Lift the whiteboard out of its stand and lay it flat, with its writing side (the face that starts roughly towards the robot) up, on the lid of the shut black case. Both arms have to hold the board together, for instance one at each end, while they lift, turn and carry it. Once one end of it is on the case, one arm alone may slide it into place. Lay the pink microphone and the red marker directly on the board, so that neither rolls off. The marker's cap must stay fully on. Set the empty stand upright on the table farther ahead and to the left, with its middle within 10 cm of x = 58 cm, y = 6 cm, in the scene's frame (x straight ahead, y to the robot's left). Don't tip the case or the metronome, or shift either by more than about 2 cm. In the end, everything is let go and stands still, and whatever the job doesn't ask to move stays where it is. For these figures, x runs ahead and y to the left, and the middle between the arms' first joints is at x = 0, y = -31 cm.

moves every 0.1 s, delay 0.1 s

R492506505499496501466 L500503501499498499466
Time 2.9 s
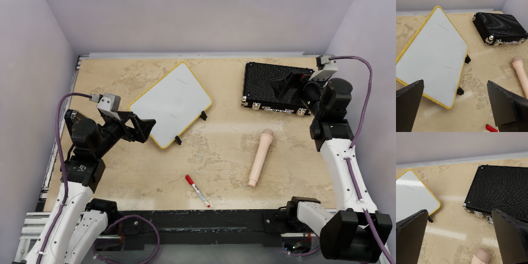C561 R569673390470520593592531523089 L458682363551515585584472454089

R484513510499491502466 L499506501497496498466
R474520517498486504475 L499511502495494497475
R464523521499481505500 L497514504494491496500
R464517519501481505500 L496513504495490496500
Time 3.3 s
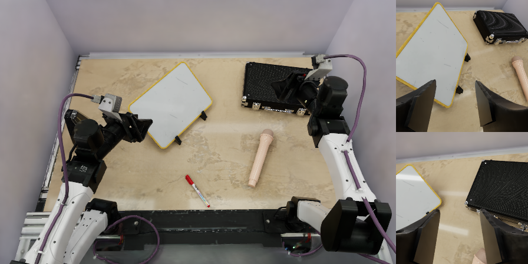C561 R566679393465524590590533527055 L459684363550517585585470456055

R462514518503480506500 L496514505495489496500
R462510518504480506500 L495513506495487495500
R464507517505481506500 L494511507496488495500
R462509518504480506500 L493511508496487495500
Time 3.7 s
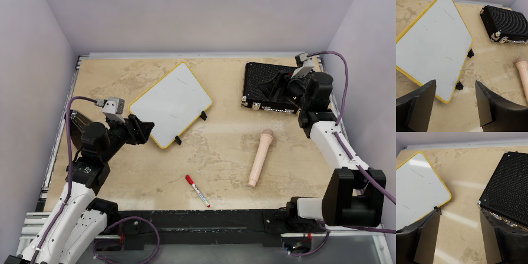C561 R557688399449526582583539540055 L459690363544523587587465465055

R462505519505479507500 L493510509497486494500
R464499519506480507500 L494507508499487494500
R462497521507479507500 L495508508500486494500
R461496521508479507500 L494507509500485493500
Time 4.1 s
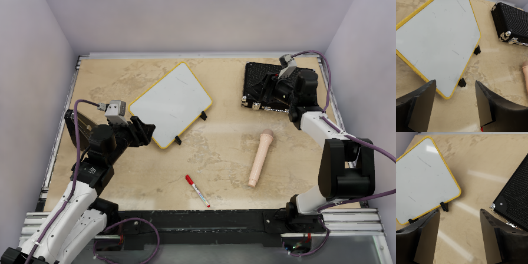C561 R548698404435526571573546550055 L458697363536528589589461476055

R463495520508480507500 L494505509501486493500
R463499520506479507500 L493506510501485493500
R462502519505479507500 L493507510502485492500
R465499518506480507500 L494506509502486493500
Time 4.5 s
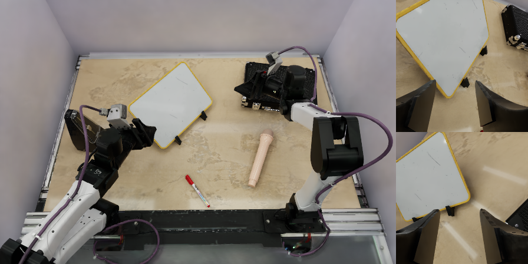C561 R538704410422522559561550561055 L458703364527531591589457488055

R463503517505479507500 L494507509503486492500
R462506516504478507500 L493507509504485491500
R465503516504480507500 L493505509504485491500
R464506515503479507500 L493507509505485491500
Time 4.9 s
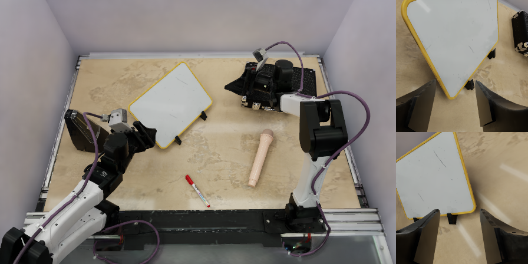C561 R528709417412517545547553571055 L457709365519532593589454498055

R464508513502479507500 L493506509506485490500
R467506513502480506500 L493506509506486491500
R468507511502481506500 L492504508506487491500
R472507507501482505500 L493498508507488491500
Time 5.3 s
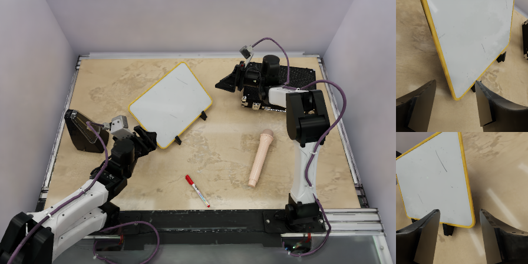C561 R519715423405513530532556577055 L456717365510533594586450508055

R475504506501484505500 L494496508508489491500
R478503504501486504500 L496495507507491492500
R482502502500488503500 L496495506507492493500
R485500501500489503500 L496493506507493494500
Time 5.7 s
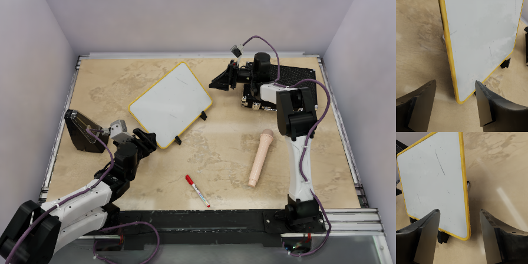C561 R512719426402509518520557580055 L454720366504531595583446514055

R487500501500491503500 L497492505506494494500
R488501500499492502500 L497493505505495495500
R488503499499492502500 L497493504505495495500
R488502500500492502500 L497495504505496496500
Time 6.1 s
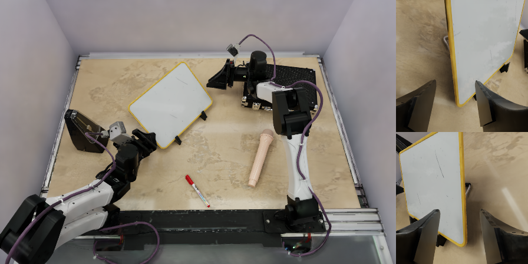C561 R510720428401507512514557581055 L454721366502529596581443515055

R488501500499492502500 L497497503504496497500
R490500499499494501500 L497494503504496497500
R493498497499495501500 L498491504504497497500
R494497496499496500500 L498491503504497497500
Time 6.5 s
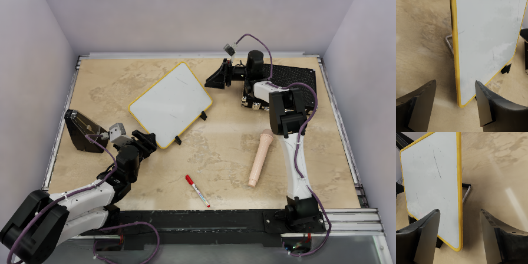C561 R508722429400505508509557581055 L454722366501529596580443516055

R495497496500497500500 L498492503504497498500
R495497497 L498492503504498498500
R495497497 L498493503503498498500
R496497497 L498496502
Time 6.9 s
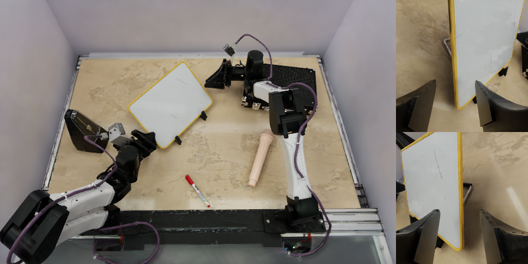C561 R507722428400506507509558581055 L454721366500526596579441516055

R497497498 L500498501
hold
hold
hold
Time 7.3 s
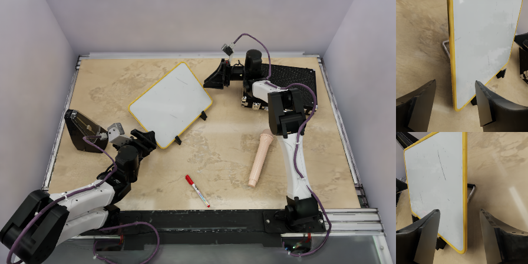C561 R506721427400505504507558581055 L453720367500525597578440516055

hold
R493502500 L500502508
R488504499500500500500 L500503514501499500500
R483505499 L501503518
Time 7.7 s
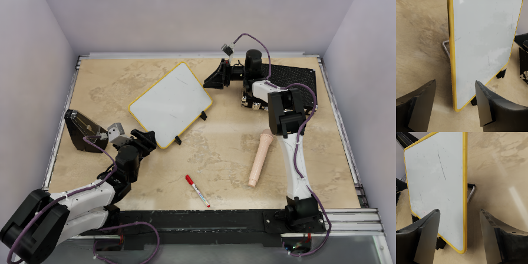C561 R506721427400505504507558581055 L453721367499526597579440517055

R485505500 L503495516503500499500
R487506501 L505485517506501497500
R491505503498502500500 L506482518506502497500
R492504505 L506486519505502498500
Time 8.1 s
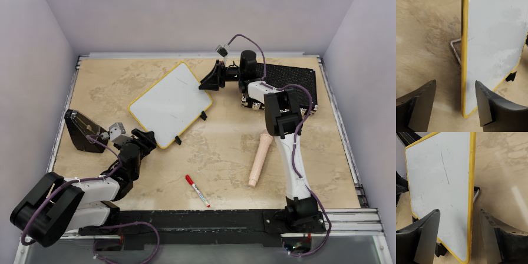C561 R501721425400505501504558582055 L452725370496528596579442520055

R492503505 L506488519504503499500
R492504504 L507488516504503499500
R491504503 L506488516504503499500
R491504503498502500500 L507488516504503499500
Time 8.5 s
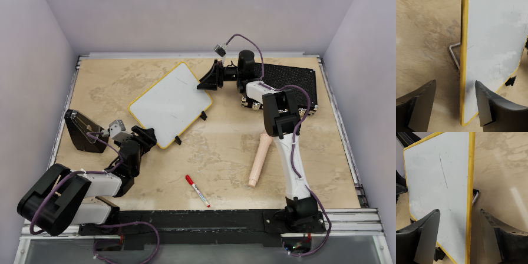C561 R499722426400505501504557582055 L452725373496527596578441520055

R493504503498502500460 L506489514503502500460
R496504503498502500460 L506489512503502500460
R498504503497503500467 L505488510503503500467
R499504504498503500491 L503493507502502501492
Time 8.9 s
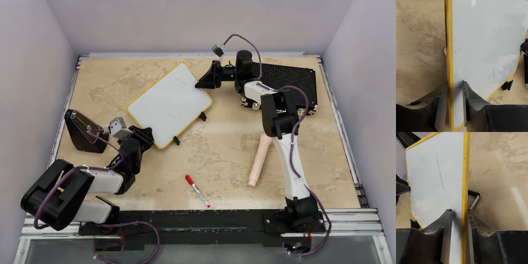C561 R497722426400505501504557582021 L453724375497526597577439519019

R499504504498503500491 L503493507502502501492
R499504504499503500492 L503493506502502501492
R498503503 L503494506
R498503503 L503494505
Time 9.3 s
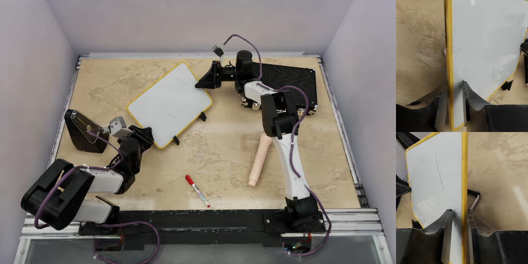C561 R498722426400505502504560580020 L453724375497525597578440518019

R498502502 L504494504
R498501501 L503495503
R498501501 L503495503
L503495502
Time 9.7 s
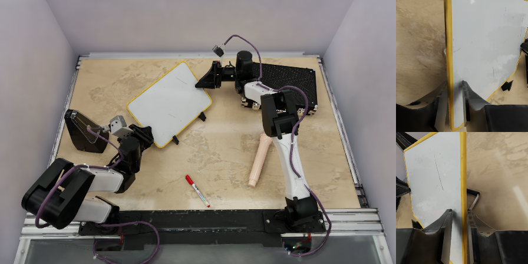C561 R498722427400505503505560580020 L452723376497525597579441518019

L503495502
L503496502
L503496502
L503496501
R497493503501500500505 L497491503500500499505
R496485507 L492485504500500500500
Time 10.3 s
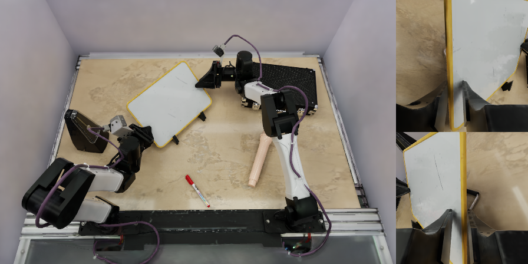C561 R498722427400505503506560580020 L452723376497525597579442518019

R503478506498503499500 L494477508498503499500
R511472504495505497500 L498471511496506498500
R527474499490509495500 L508473514492510496500
R541469494488511494500 L518475517490514494500
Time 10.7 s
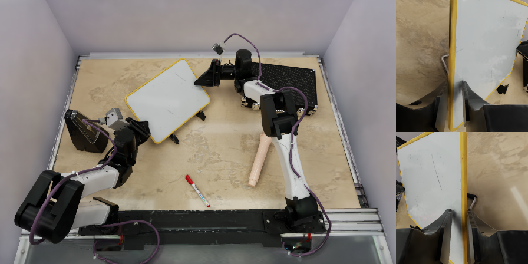C561 R497722429401507508511563577021 L450717380499528596579441518018

R543465492491510495490 L523482513490515494500
R546464492494509495490 L529487511490516493500
R547468492494509495504 L532494510489515493500
R550475489492509494500 L535498511487515493500
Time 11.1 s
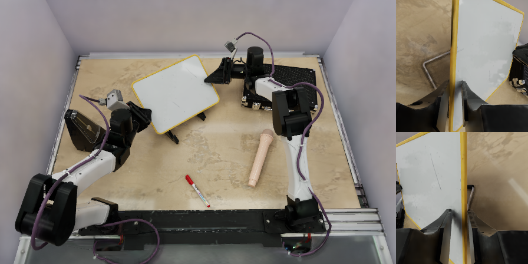C561 R509718429403514520524570567022 L455709386511534593578439514017

R539478490494506496490 L528501505489512494500
R539476490494506496490 L530501505489512494500
R541475491494506496504 L532501506490512494500
R549476490492508495500 L538501510489513494500
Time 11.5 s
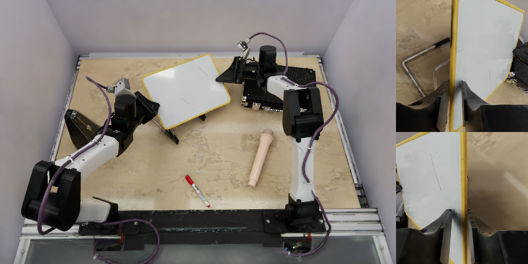C561 R521716428406521527533574559022 L463707391522542588576436512017

R542476491495506496490 L532501507491511494500
R543475490495506497490 L534501506491511495500
R544477490494507497504 L535502506490511495500
R551479490492509496500 L540503510489512495500
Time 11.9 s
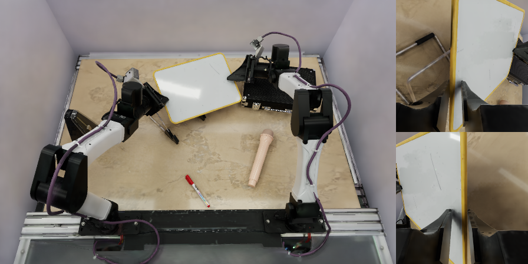C561 R532715428410527533541576550022 L471706397532547582574433510016

R541479489494506497490 L535504506491510495500
R542478489494506496490 L536504506491510495500
R544478491494507496504 L536505507490510495500
R550476493493509496500 L542504513490512494500
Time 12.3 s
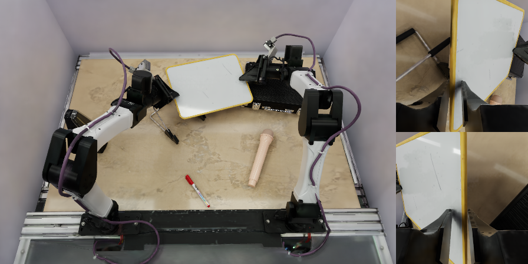C561 R544716428414534538548578540022 L480707403541552575572431509016

R541473494496506496490 L536501509493510494500
R540472494497506496490 L537501508493510494500
R542473495496507496504 L537503509491510494500
R547475495494509496500 L542505514490512494500
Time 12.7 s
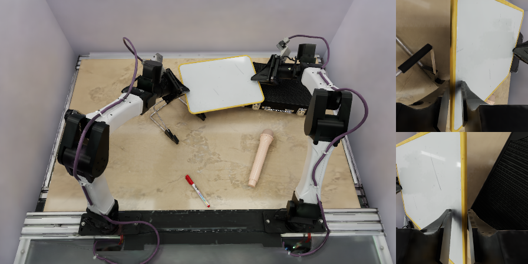C561 R556716428419541542555578529022 L490708409549555568570429508016

R538477494496507497490 L536506508491510494500
R536482492494506497490 L536508505491511494500
R537487492492507498504 L535511505489511495500
R542487495491509497500 L540513511488513495500
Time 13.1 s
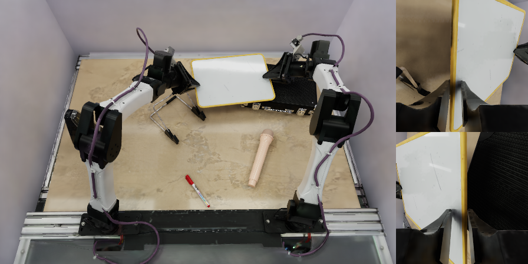C561 R568714429426547547562576521022 L500709417557556560567426506016

R534491494492507499490 L534512505490511496500
R532501493491505501490 L533518500490509497500
R533507493491504502504 L533521497489508498500
R537507498492504501500 L537521503490508498500
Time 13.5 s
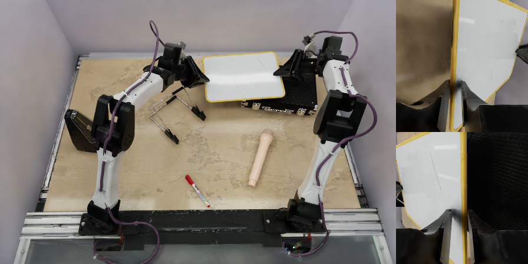C561 R578713431432553551567573512021 L509712424564557552564423505016

R530504496493503501500 L533518499491507497500
R527505495495502502500 L530517494493505498500
R523504494496501503500 L525515491494504499500
R522503497497500503500 L523513493495503499500
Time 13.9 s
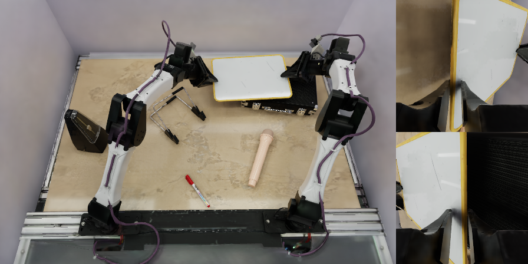C561 R587718433435557551569572507021 L517718428567558547563423505015

R521502498498500503500 L523512494496503499500
R517501496498500504500 L521511492496503499500
R514499494498500504500 L518507491497502500500
R511497494499500504500 L515505491497502500500
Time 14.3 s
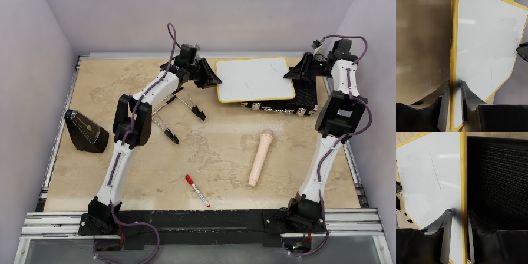C561 R591722434436558550569572506021 L522722429567558545563422506015

R509496495499500504500 L512505491
R508497495500500504500 L510506492
R508499495500500504500 L510508492
R508499495500500504500 L510509492
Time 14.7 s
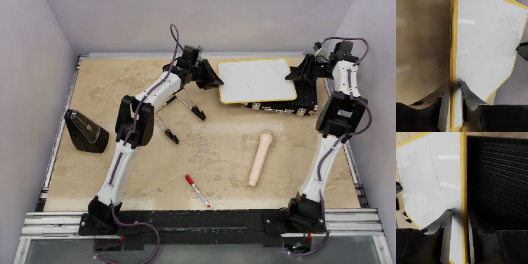C561 R593723434436558550569572505021 L523724429568559544563423507015

R508497496500500504500 L509507493
R507495496500500504500 L509505493
R507493496500501504500 L508503494
R507493496500501504500 L508502494
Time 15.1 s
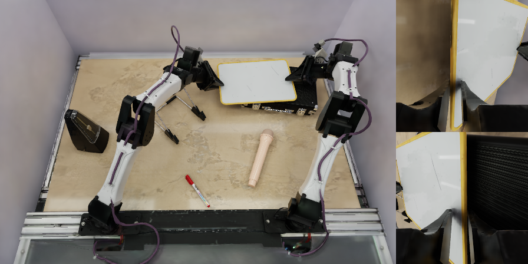C561 R593725434435558549569572505021 L524725429567559544563423507015

R507493496500501504500 L508502494
R507493495500501504500 L508502494
R504493496500500504500 L508502494
R503493496500500504500 L507502494
R500494497500500504500 L503502496
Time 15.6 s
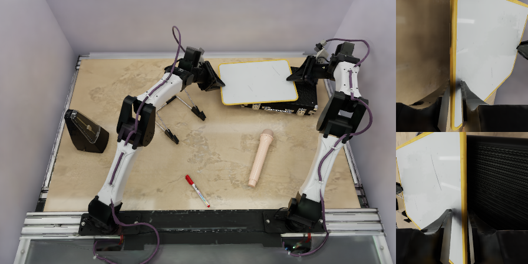C561 R595725434435558550569572505021 L525725428568559543563422507015

R496494497499499503500 L499503499
R495495498 L496503501
R494495498 L495503501
R494497498 L495503501
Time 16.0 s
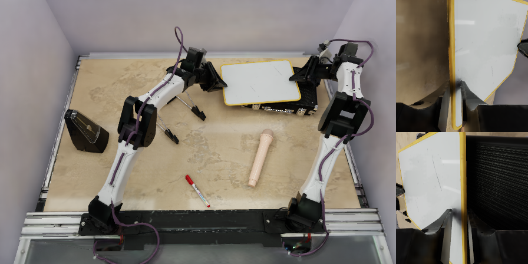C561 R597724434435557551568573505020 L527725427569559543563422506015

R494499498 L496504501
R494499498 L497504500
R494499498 L498503499
R495499499 L498503499
R495499499 L498502500
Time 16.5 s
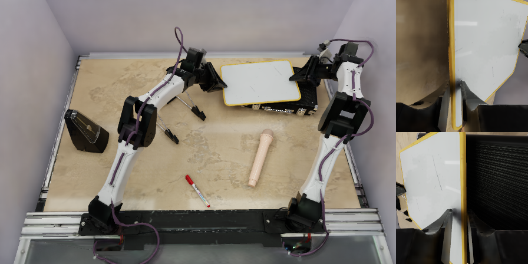C561 R596724433435557550568573504020 L527726427569559543563422506015

R496498500
R496498501
R496498501
R497499501
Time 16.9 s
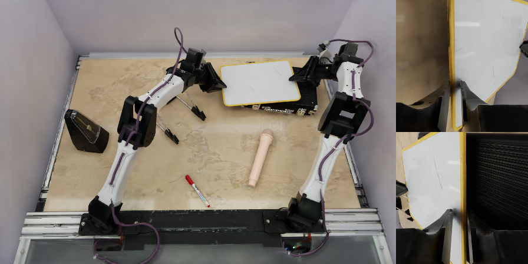C561 R596723433435557550567574504019 L526726427568559543563423507015

R497499501
R498499500
hold
L501499499
hold
R499503501501499501500 L499502498501500500500
R499506502 L498505497502499500500
R501507502502498501500 L497505497
R504508503 L496497499503498499500
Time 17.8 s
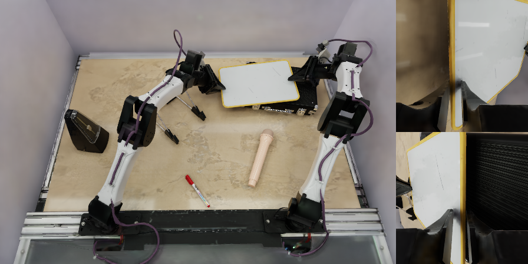C561 R595723433433556550566575505018 L525729427568560542563423508016

R509508502502499497517 L496493499503498501514
R513507501501500494517 L496493499502498502500
R518506500500501488513 L496490500502498504496
R525504501501502482500 L496487500501498505487
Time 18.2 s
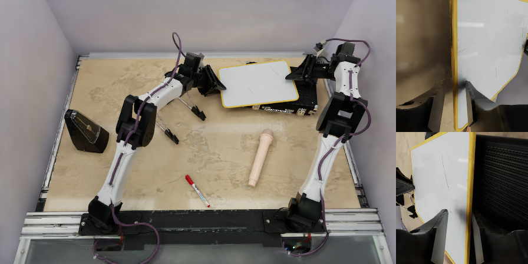C561 R593723434431553548565576509033 L525730426569558543562422507027

R530504501501504476500 L497485500501498507490
R533508500500505473500 L497483500501498508500
R533500496500505472500 L498485500501498508500
R532484494501505472500 L498489499501499507500
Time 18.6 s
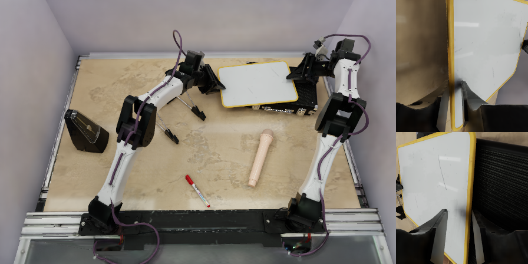C561 R595723435437561548573567512034 L525728427567560544563423508017

R528472484501507474500 L503491501504497506500
R525462474500509476500 L507493504507495505500
R522456471501509480500 L509493505509493504500
R516458476504509481500 L518492507513490503500
